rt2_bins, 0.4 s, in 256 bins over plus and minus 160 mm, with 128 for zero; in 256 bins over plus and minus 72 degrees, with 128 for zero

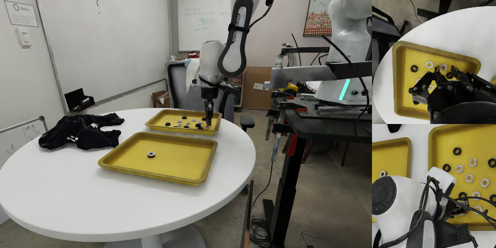R 494 30 30, -1 0 -100, -20 98 0, 39. Camera 403 872 342, 21 -91 -36, -97 -22 -1

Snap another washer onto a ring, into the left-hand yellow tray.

0 126 128 124 128 128 129 140
